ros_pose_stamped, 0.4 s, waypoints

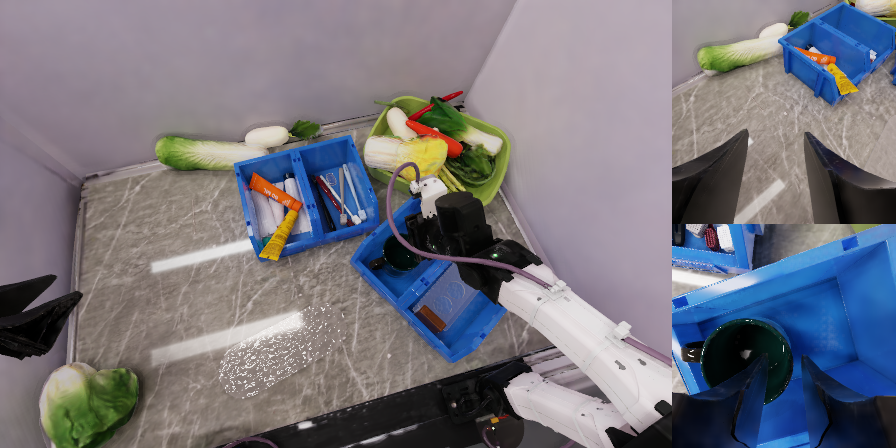R 339 -240 116, 66 12 -74, 19 -98 1, 33. L 334 365 308, 76 -63 -17, -64 -77 0, 50. Camera 140 -4 758, 39 -10 -91, -25 -97 0
right_pose: {position: {x: 0.3394, y: -0.2404, z: 0.1156}, orientation: {x: -0.929, y: -0.089, z: -0.359, w: 0.030}}
right_gripper: {position: 0.0331}
left_pose: {position: {x: 0.3338, y: 0.3654, z: 0.3081}, orientation: {x: 0.719, y: -0.259, z: 0.606, w: 0.219}}
left_gripper: {position: 0.0499}

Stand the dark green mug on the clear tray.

right_pose: {position: {x: 0.3439, y: -0.2456, z: 0.0854}, orientation: {x: -0.937, y: -0.082, z: -0.339, w: 0.025}}
right_gripper: {position: 0.0322}
